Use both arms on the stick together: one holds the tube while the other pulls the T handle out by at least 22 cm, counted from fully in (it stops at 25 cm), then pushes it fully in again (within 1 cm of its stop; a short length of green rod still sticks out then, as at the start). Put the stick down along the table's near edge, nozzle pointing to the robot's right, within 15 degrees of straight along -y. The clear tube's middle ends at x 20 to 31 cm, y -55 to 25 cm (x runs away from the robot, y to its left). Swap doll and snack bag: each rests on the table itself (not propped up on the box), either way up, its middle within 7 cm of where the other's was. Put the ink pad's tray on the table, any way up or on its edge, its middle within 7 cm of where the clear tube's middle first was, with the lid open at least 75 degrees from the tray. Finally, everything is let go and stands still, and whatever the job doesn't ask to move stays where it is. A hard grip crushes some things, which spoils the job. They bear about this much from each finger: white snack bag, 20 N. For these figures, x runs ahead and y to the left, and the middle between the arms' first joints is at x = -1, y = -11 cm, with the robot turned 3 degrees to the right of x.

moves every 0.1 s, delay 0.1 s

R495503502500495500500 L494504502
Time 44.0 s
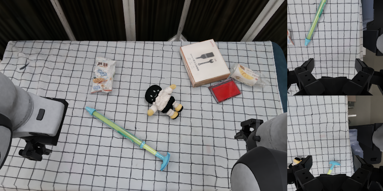C568 R564635261499600496487496401085e551548147 L441635275500600498488498401085e427547160

R489505504500491500500 L488509504
R474513509500478500500 L471521510
R461521514500467500500 L454534515501500501500
R447531519500456500500 L440547519
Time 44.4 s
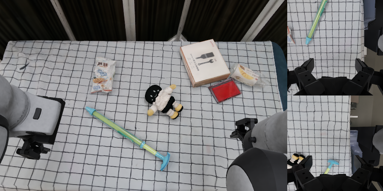C568 R560635263499600497504497400085e553547148 L436637277500600500489500401085e427546162

R438538522500449500500 L433555520
R434542524499445500500 L434557520498501500500
R434543524498443500500 L437555520498502501500
R434543525498443500500 L451545517
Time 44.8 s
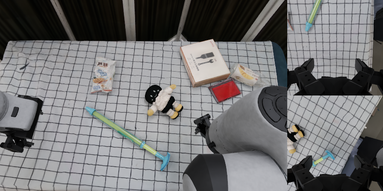C568 R543643268501600500549499413085e558544155 L419649282501600502490502401085e427543170

R435541526498443499500 L463535513
R434539528498443499500 L478521509
R434539529498443499500 L487511507
R434539530498443499500 L492505505
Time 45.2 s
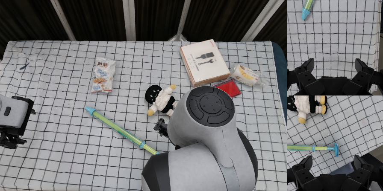C568 R521655275501600501593500462085e557540174 L409658285501600500490501401085e426541181

R434540530498443499500 L493503503
R434541530499443499500 L494504502
R433541531499442499500 L494505502
R432541530499442499500 L494505502
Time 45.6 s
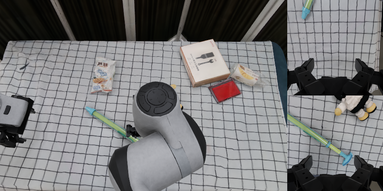C568 R505663281500600501599500513085e550540190 L409658286500600501489501401085e426540182

R432541530499442499500 L495504502
R438544529499447499500 L496503502
R443548527499452499500 L498502501
R457551522499464499500
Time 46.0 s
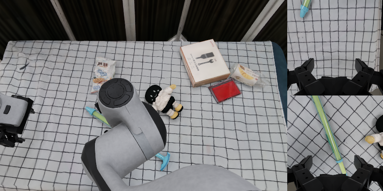C568 R485673288499600501576500565085e540544206 L407659286500600499488499401085e426540184

R469553518499474499500
R482545512499485499500
R490536509500492500500
R494522506500495500500
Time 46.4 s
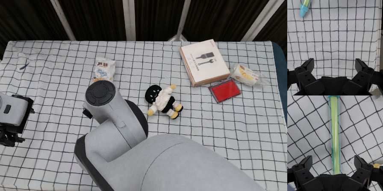C568 R477688292500600499557501582085e533551219 L407660286499600499488499401085e426540184

R496511505501497500500
R498505504
R498502504
R498503503
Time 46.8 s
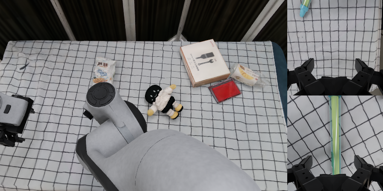C568 R476690293500600499556501583085e531553221 L407660286499600499488499401085e426540184

R499503502
R499504502
R499504501
R499504501
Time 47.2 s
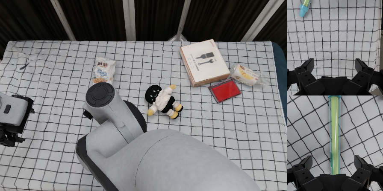C568 R476690293500600500555500584085e531553221 L407660286499600499488499401085e426540184

R499503501
R499502501
hold
hold
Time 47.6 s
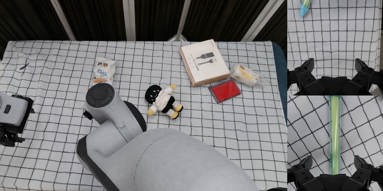C568 R476691293500600500555500584085e531554222 L407660286499600499488499401085e426540184

hold
hold
hold
hold
hold
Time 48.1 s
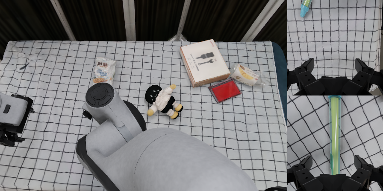C568 R476691294500600500555500584085e531554222 L407659287499600500488500401085e426540184

hold
L501501498
R501502500500500500494
R502506501500499500494
R502514502500499500480
R502523503500499500486
R501529502500500500478
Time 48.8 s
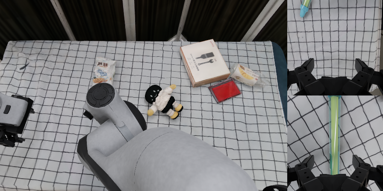C568 R476692294500600500554500584072e531554223 L407659286500600500488499401085e426540184

R501533502500500500491
R500527502500500500491
R500520503
R500510504500501500460
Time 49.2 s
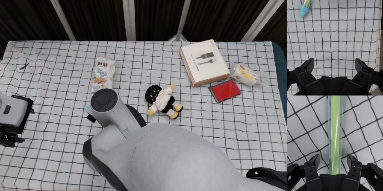C568 R476701293500600499553501585056e529558227 L407659286500600500488500401085e426540184

R500503505501501500460
R500499504501501500460
R500499503501501500461
R501499502501501499475
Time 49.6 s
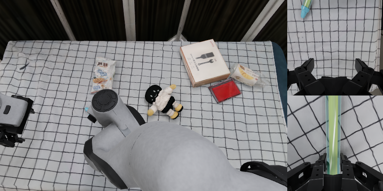C568 R476703294500600499553501585026e528559229 L407659286500600500488500401085e426540184

R501500502501501499474
R501500502501501499474
hold
hold
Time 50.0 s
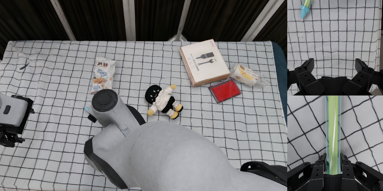C568 R477703294500600499553501585026e528559229 L407659286500600500488500401085e426540184

hold
hold
R498493499
R499487499
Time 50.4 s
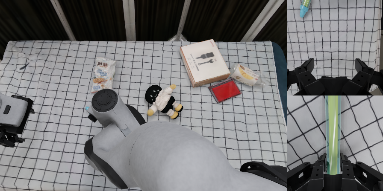C568 R476703294500600500554500584026e528559229 L407659286500600500488500401085e426540184

R500469500
R502453499
R504438496
R504429493
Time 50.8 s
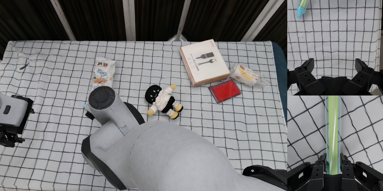C568 R475698296500600501554499584026e529558227 L407659286500600500488500401085e426540184

R505437490
R505450488497500501490
R506470488496500502490
R506486487496500502490
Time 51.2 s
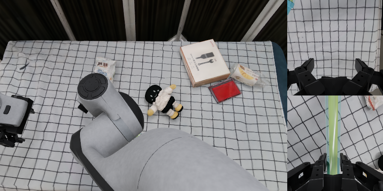C568 R475681298502600503554497584026e533551219 L407659286500600500488500401085e426540184

R506495488496500502490
R506498487496499502490
R505498488496499502490
R504497488496499502490
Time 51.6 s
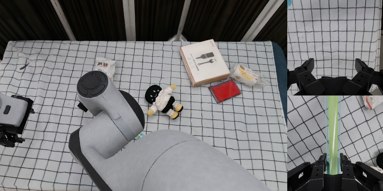C568 R475679297501600502555497584026e534550217 L407659286500600500488500401085e426540184

R504496490497499501490
R504495493
R503494495
R502495497
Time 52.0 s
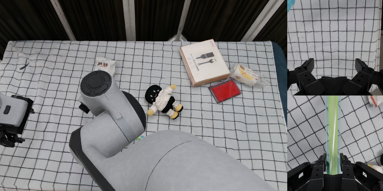C568 R476679295500600499554500584026e535550217 L407659286500600500488500401085e426540184

R501497498
hold
hold
R499502501
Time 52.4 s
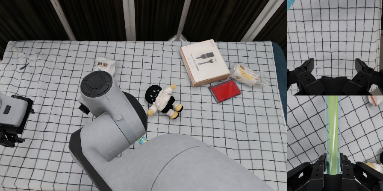C568 R477678294500600500554500584026e535549216 L407659286500600500488500401085e426540184

R499502502
R499502502
R499502502
R499502502
R499502502
R499502502
R501502500500504500490
R503502498500509500490
R509502493500522500490
R514502488500533500490
R520500482501543500490
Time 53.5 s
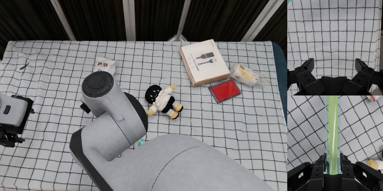C568 R477679293500600498563501578026e536549215 L407659286500600500488500401085e426540184

R524497478502550500490
R525494475502552500490
R524492473503552500490
R524492473503553500490
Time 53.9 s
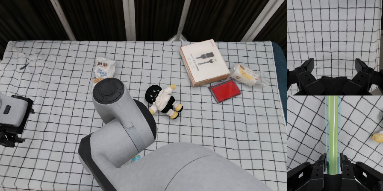C568 R485680287501600497594500533026e538547211 L407659286500600500488500401085e426540184

R524492473503554500490
R525493472503556500490 L507501498
R525494473503556500490 L513501495499499500500
R524494473503556501490 L533504487497498500500
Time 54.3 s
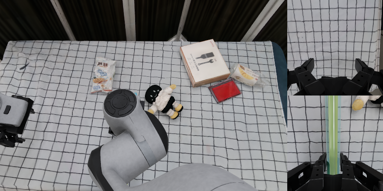C568 R491680281501600498599499484026e541544206 L408659286499600499488499401085e426540183

R524494473503556501490 L550505479495498500500
R524494473503556501490 L569506471494497500500
R525493473503556501490 L580506465494497499500
R525493474503556501490 L588507461493496499500
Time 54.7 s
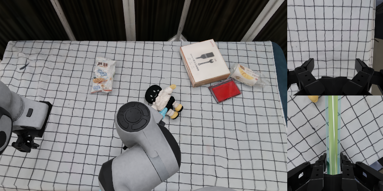C568 R498680274501600498574498433026e544542199 L422662281497600492491492401085e428540182

R526493474503557501490 L590508459493496498500
R525497477503552501490 L579514463493496498500
R523501479503547501490 L568520469494496498500
R517514483503537500490 L547531478496497498500
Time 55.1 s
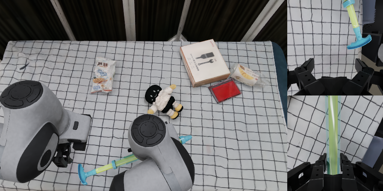C568 R505680267501600497528497404026e548540193 L448665269497599485494485401085e429541179

R512526487503529500490 L532542486496497498500
R506537492503519500490 L518552495497498497500
R502546496502511500490 L511557500497498497500
R499544500501505500490 L507549502498498498500
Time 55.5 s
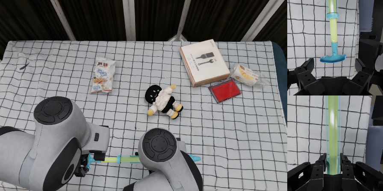C568 R510687262500600500499500400026e547541194 L456676264497598483495483402085e431540185

R498539502 L507539503498498498500
R497526504 L507525503498499498500
R496515505 L507514504
R495506507 L507507505
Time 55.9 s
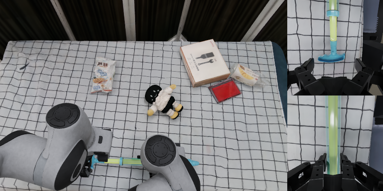C568 R510696261500600498497498400026e544543202 L456685263497598481496481402085e433539195

R495502508 L507503506
R495501507 L507503506
R496501506 L507503506
R496502505 L507503505
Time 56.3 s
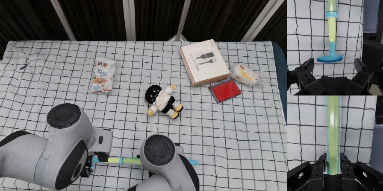C568 R510696262500600500497500400026e544543204 L457685263497598481496481402085e433539196

R497503503 L505504504
R498503502 L503504503
R499503501 L501503501
hold
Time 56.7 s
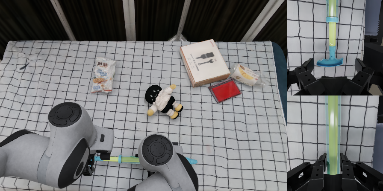C568 R509697263500600500497500400026e543543204 L458686264499598481497481402085e434540198

hold
hold
L499498500
L498498500
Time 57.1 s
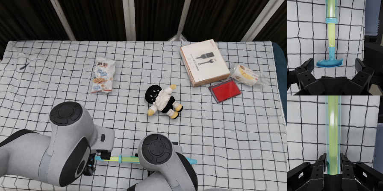C568 R509697263500600500497500400026e543543205 L458686264499598480496480402085e434540199

L498498500
L498498500
L498498500
L498498500
L498498500
L500501500501499500491
L501504499501499500491
L504513498501499500472
L506522497500499500480
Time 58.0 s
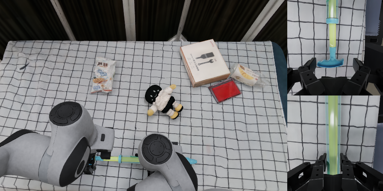C568 R509697263500600500497500400026e543543205 L459686265499598481496481402076e434540200

L506530495499499500472
L506535493498499501487
L506532493498500501490
L506527494
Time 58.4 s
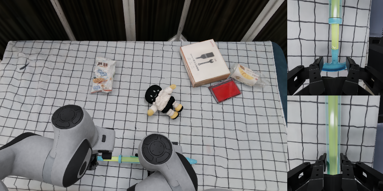C568 R509697263500600500497500400026e543543205 L459691265500598482497482402048e436540205

L506518495499500501460
L506511497499500500460
L506506498499500500460
L506505498499500500469
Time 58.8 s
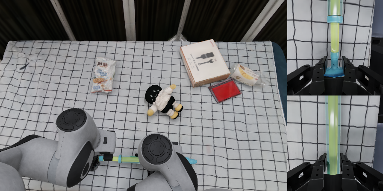C568 R509697263500600500497500400026e543543205 L459696264500598481497481402024e437541211

L506504498500500500483
L506504498499500500485
L506504498499500500485
L505504498499500500485
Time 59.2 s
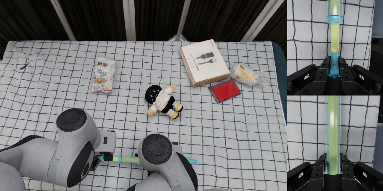C568 R509697263500600500497500400026e543543205 L459696264500598481497481402015e437541211

L504504498
L502503499
L501503499
R500498500 L500502499
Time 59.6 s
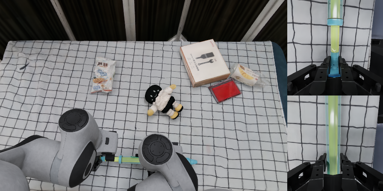C568 R509697262500600500497500400026e543543205 L460697264500598481497481402015e438542212

R500498501 L495501499
R500498501 L490500499
R499498501 L476500500
R500498501 L462500500
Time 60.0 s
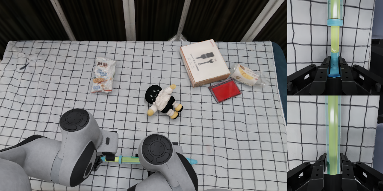C568 R509697263500600500497500400026e543543205 L460697264500598481497481402015e437542212

L444500500
L429500499
R501502498 L419499498
R501503497 L416497497
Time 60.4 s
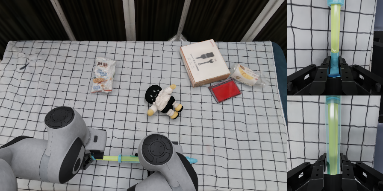C568 R509696263500600501497501400026e543543204 L446698265500598479497479402015e434542213

R501503497 L418495497
R501503497 L421494497
R502503497 L425493497
R502504497 L427493497
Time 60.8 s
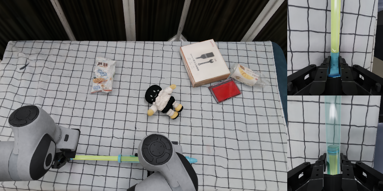C568 R509696263500600501497501400026e543543204 L427699265500598479497479402015e429542214

R502504497 L433493498
R502503498 L438494500
R502503499 L452494501
R502503499 L463495501
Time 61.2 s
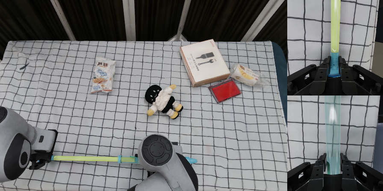C568 R509696263500600501497501400026e543543204 L409698265501598480498480402015e425542213

R501503499 L475495501
R501502499 L483495501
R501502500 L486494501
L487494501
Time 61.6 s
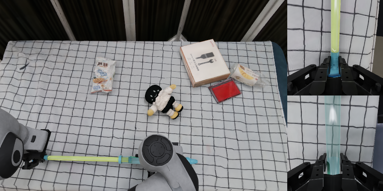C568 R509696262500600500497500400026e543543204 L405699265501598480498480402015e424542215

L487494501
L487494500
R499501501 L489494500
R498501501 L492495499
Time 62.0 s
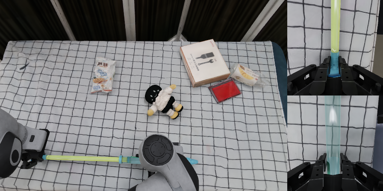C568 R510697262500600500496500400026e543543204 L403698266500598480497480402015e423542215

R498501501 L497496499
R498501501 L500496499
R498501501 L502496499
R498501501 L502497499
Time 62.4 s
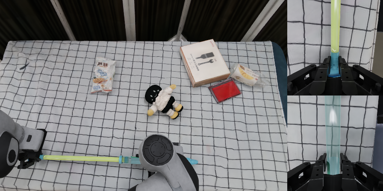C568 R510697262500600500496500400026e543543204 L401698266499598480497480402015e423542214

R498501501 L502497499
R498500501 L502497499
R498500502 L502497499
R498500502 L502498499
R498500502 L502499499
R498500501 L502500498
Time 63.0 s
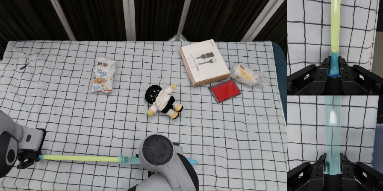C568 R510697262500600500496500400026e543543205 L401697266499598481497481402015e423542213

L502501498
L503501498
L503501498
L509501498
R499500501 L514502498
R499501501 L533503498
R499503501 L551504498
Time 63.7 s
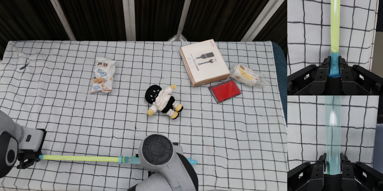C568 R510697262500600500497500400026e543543205 L402697265499598480497480402015e424542213

R498504502 L569506498
R498505502 L579507499
R498505503 L581507499
R498505503 L580507499
